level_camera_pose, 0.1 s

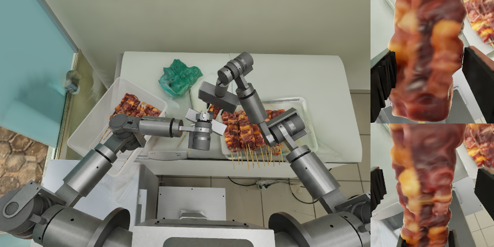R 136 1007 414, 1 100 0, 89 -1 -46, 65. L 97 1028 346, 12 96 23, 89 0 -46, 46. Camera 1310, 0 95 32, 100 0 0
R534752354501600500589499454065 L524757336512596523589500454046

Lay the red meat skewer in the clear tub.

R534746354500600499589500454065 L525754337512596524589500454040
